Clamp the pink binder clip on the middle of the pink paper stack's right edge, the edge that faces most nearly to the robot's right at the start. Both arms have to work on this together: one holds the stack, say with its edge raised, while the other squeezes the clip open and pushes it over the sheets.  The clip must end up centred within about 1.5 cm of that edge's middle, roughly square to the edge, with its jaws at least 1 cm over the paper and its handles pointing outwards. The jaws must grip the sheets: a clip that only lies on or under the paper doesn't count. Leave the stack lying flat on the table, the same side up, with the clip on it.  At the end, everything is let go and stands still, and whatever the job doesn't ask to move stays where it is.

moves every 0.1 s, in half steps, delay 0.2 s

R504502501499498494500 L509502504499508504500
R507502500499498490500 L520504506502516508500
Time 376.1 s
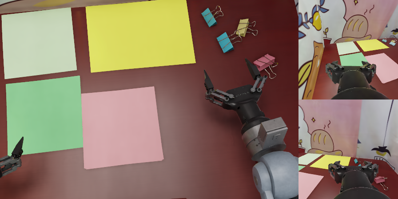C574 R545698333474529592596499528103e587676176 L416700290513556582599498486104e447665148

R517504499499494476492e570486520 L544512513503534517492e423462482
R524508499498492463492e592480528 L561520517502548526492e394456490
R529510500496488452486 L579526519501562532486
R532512499496486449490 L588526523503570535490
R535506502497486447485 L590524527504570537485
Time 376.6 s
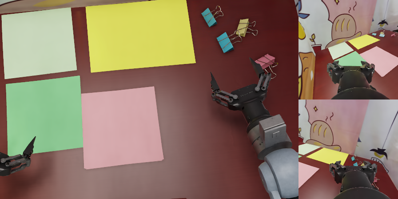C574 R550702332477538590591476533094e598673180 L428703294529558576587517454094e430660150

R533510501497486447489 L592524528504572537490
R531508501497486447485 L592522528504572537486
R532512499494486448490 L588522527506572538490
R532510499496486449485 L589522525506572538486
R533510501497484447490e513500523 L588524527505572539490
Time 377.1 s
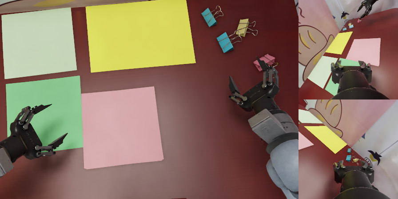C574 R560706332489551586565438545073e614668189 L452709301550570552531541414073e399657173

R532512499497484447485e464532493 L587522529505572539486
R536514500494490451490 L584518532506572538490
R535512502496490449485 L588516537507572536486
R535512502496488449490e499510516 L592516539507572536490
R534516499496486449485 L590516538506572538486e561532690
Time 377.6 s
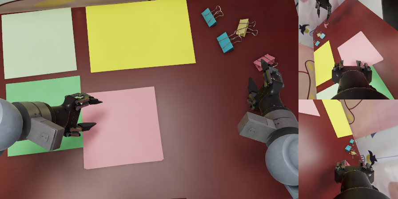C574 R570709332505555583522418553053e617668195 L474716307546586521458543420054e388660216

R533516501496486449490 L587518536506572538491e566502686
R532516499494488451487e511500524 L576518534506566535488
R529516500494490455491e498508513 L574518530504560534492
R523514498494492465490 L554516527504548529490e547424639
R517512499497492472494 L539512524504540522494
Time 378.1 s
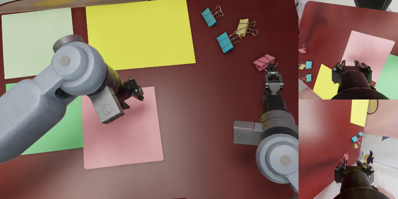C574 R579712332521553582478421557034e620669200 L497721314524597503409523465035e403664257

R512508501499494480495e474516481 L523510516502526516495
R507508500498498489500e457526467 L519506508501516510500e521456548
R507506497 L506504506501508506500e506466528
R504500501 L501500506
hold
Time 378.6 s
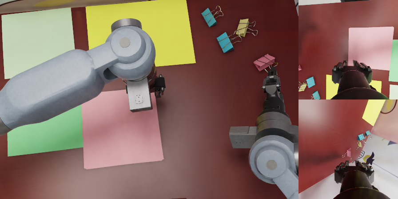C574 R582714332526551582464426557027e616671199 L503723317512599501402512487028e411652276

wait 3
R503506507 L504508501
R504514515 L508516503
R508520527e457530488 L507524504e500476514
R509524533e444538487 L505528503e498468518
R512524532 L498524506
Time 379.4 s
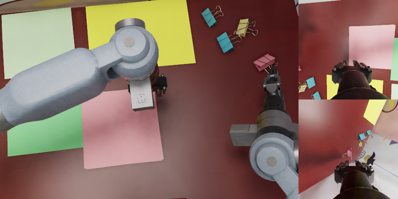C574 R583717336525551582463427557027e613674199 L505726318512599501402512487028e412650278

R514520533 L498520503
R509514526e472520503 L502514501e497470515
R506510516e468518493 L500510500e497458519
R503504507500500500474 L496504502500498500472
R502498504500498500474 L494502501500498500472
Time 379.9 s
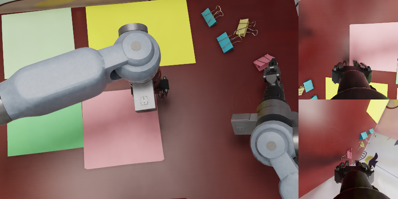C574 R585721341526551582464427558027e606679199 L506730318512599501402512487028e412645281

R501498503502498501483 L496502499499498502482e499480509
Re487506494 L498502499499500502492e499480509
Re486506496 L498500503502500501492
L498502499500500500492
hold
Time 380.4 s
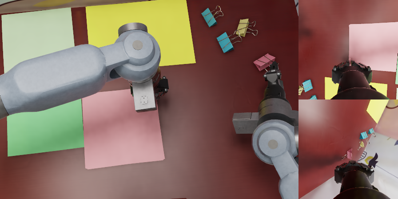C574 R585721342525551582463426557002e604680199 L505730318512599501402512487009e411641283

hold
hold
R490496493500496500499 L499498502
R480494487500492500499 L500496500
R454494472500476500499 L500490500
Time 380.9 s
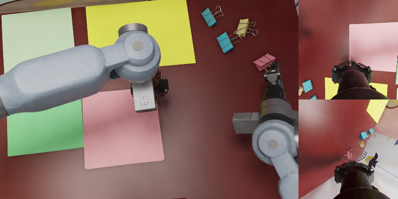C574 R584721341524551583462426556002e606678196 L505730318512599501402512487009e411639284

R433496463500462500499 L500484500e498462513
R419498448498452499499 L500478500e496452517
R411496443501446498499 L498476503
R407496438500444500499 L500480500
R410500437498444499499 L500482500
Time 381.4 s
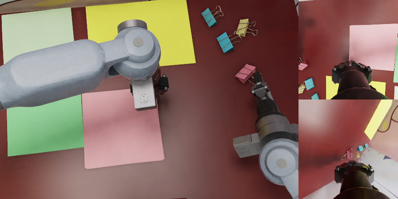C574 R567720331495551586445426540002e615668192 L505726318512599501402512486009e411634286

R410498440501444498499 L500486500e499468509
R408500439500444500499 L502490501e501462510
R408502439500444500499 L499496502
R408502439500444500499
R426506456499460516499
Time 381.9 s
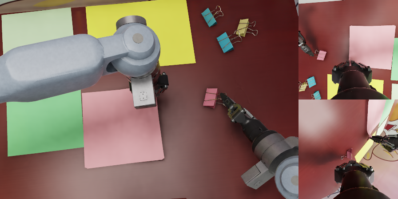C574 R543720316453550572433426508002e629653194 L505724318512599501402512486009e411628287

R443506474498478535499 Le503478507
R461516483496488543499 Le504474508
R466518487495492547499
R477520492495494540499
R481524492495496533499
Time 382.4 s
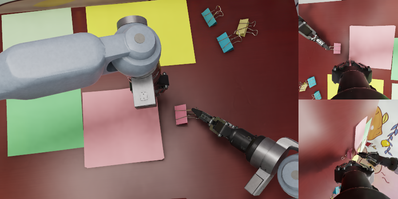C574 R525720307423528557462408494002e630655199 L505724318512599501402512487009e411626288

R489518495497496519499
R493514496497498512499 Le503478507
R498508499 Le501480506
R498508499
R498506499
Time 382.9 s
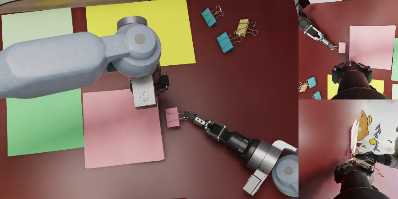C574 R523722306418517555476403495002e627661200 L505723318512599501402512487009e412624288

R500504500
R500504500
R500504500
hold
hold
hold
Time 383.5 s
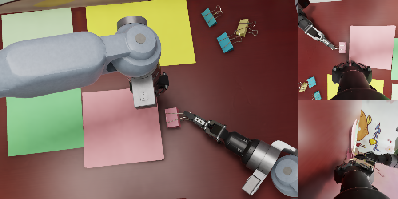C574 R523722306418517555476403495002e626661200 L505723318512599501402512487009e412623289

R499502497 L500498500
R496502495
R488502492
R483500489
R476498489
R472498491
R469498492 Le502486504
R470498494 Le502484504
R470498494
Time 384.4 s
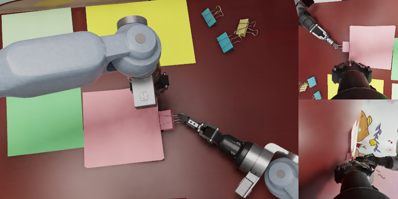C574 R517723305419517555476403495002e624664199 L505723318512599501402512486009e412623289

R472498496
R478498497
R485498497
R491498499501500491499 L500502500
R494496498502500482499 L500504500
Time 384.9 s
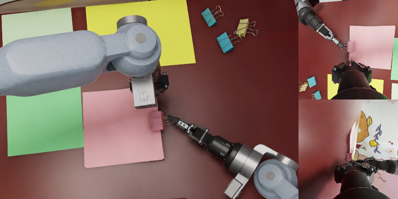C574 R512723304418517555476403495002e622666199 L505723318512599501402512487009e412622289

R498494496503500473499 L500512500
R498494496504500464499 L499516502
R498492496504500462499 L497520501
R498492496504500464499 L499518502
R498494496503500473499 L500512500
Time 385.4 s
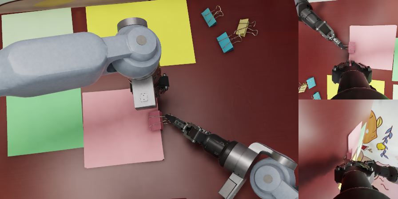C574 R511722304426536557452412493002e623664199 L505726318512599501402512487009e412622289

R496496495502498482499 L500508500
R498498496501498491525 L499504502500500500520
R498498496499498497525 L497504501500500500520
R497496498500500500520 L497502501500500500516
R497492501502500501506 L498502499500500500505
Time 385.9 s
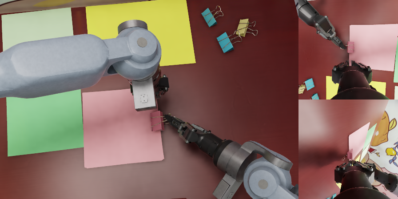C574 R511722304432546557439421492022e624664199 L505727318512599501402512487025e413623289

R496492502
R497492501
R497494501
R497496501
hold
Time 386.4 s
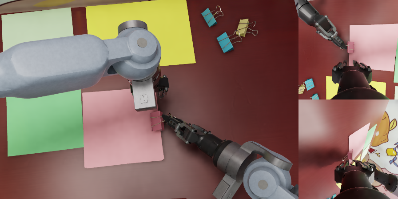C574 R511721304432546557440421492025e624663199 L505727318512599501402512487027e413623289

R505494496 L499492502
R511490491 L497486501
R523484479499500502508 L496468499500500500506
R532478473499500502508 L494452501500500500506
R537476469498500499511 L497444505503500499509
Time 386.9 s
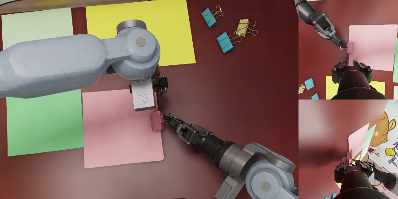C574 R514719301431545557440420491029e627658198 L504724318512599500402512486031e411621289

R535474468500500500507 L496446502503500499506
R524480475500500500506 L497460501500500500506
R517490482 L499472502
R507494493 L499486502
R502500497 L501492503
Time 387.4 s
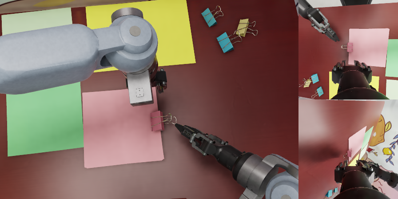C574 R521714295432546557440420492039e633648195 L503715318512599500402512486040e409617288

R500500500
hold
hold
hold
hold
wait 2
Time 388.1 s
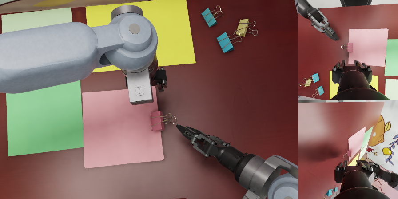C574 R521714295432545557440420492039e634646195 L503714318512599501402512486040e409616288

hold
hold
hold
hold
hold
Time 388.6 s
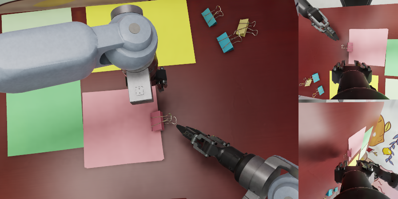C574 R521714295432545557440420492039e634646195 L503714318512599501402512486040e409616288

hold
hold
hold
hold
hold
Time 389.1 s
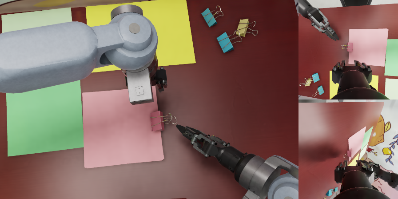C574 R521714295432545557440420492039e634646195 L503714318512599501402512486040e409616288

done
